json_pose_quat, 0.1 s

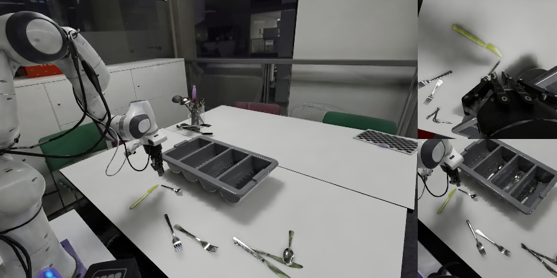R 495 115 89, 8 -9 -99, 71 70 0, 21. Camera 35 -645 639, 66 63 -42, 67 -74 -6
{"arm": {"position": [0.495, 0.115, 0.089], "rotation": [0.052, 0.385, 0.921, -0.025], "gripper": 0.021}}

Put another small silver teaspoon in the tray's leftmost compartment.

{"arm": {"position": [0.492, 0.115, 0.087], "rotation": [0.059, 0.388, 0.920, -0.023], "gripper": 0.020}}
